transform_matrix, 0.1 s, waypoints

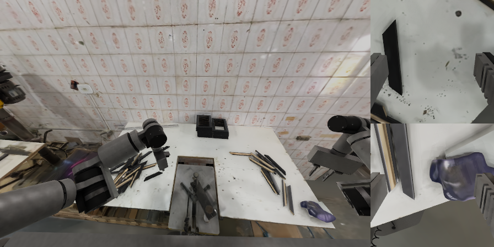R 405 -639 161, -19 9 -98, -46 -89 0, 45. L 459 150 162, 1 0 -100, -89 -46 -1, 45. Base. Camera 78 -2 779, 77 3 -64, 2 -100 -2
right matrix: 0.867 -0.462 -0.187 0.405 -0.452 -0.887 0.094 -0.639 -0.210 0.003 -0.978 0.161; gripper: 0.045
left matrix: 0.460 -0.888 0.012 0.459 -0.888 -0.460 -0.005 0.150 0.009 -0.008 -1.000 0.162; gripper: 0.045
base: 0.000 0.000 0.000

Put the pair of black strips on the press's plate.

right matrix: 0.867 -0.461 -0.187 0.404 -0.452 -0.887 0.092 -0.639 -0.208 0.005 -0.978 0.160; gripper: 0.044
left matrix: 0.462 -0.887 0.017 0.459 -0.887 -0.462 -0.006 0.149 0.013 -0.012 -1.000 0.163
base: 0.015 0.000 0.001
